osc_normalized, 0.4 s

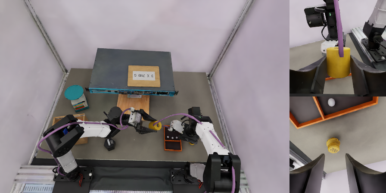R 195 -335 72, 11 3 -99, 95 -29 10, 44. L 198 -110 224, -18 -98 13, -97 16 -17, 46. Camera -140 -46 964, 57 -1 -82, 2 -100 3

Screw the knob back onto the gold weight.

[-0.002, 0.000, 0.002, -0.001, 0.009, -0.008, -0.01, 0.000, 0.000, 0.000, 0.000, 0.000, 0.000, 1.00]
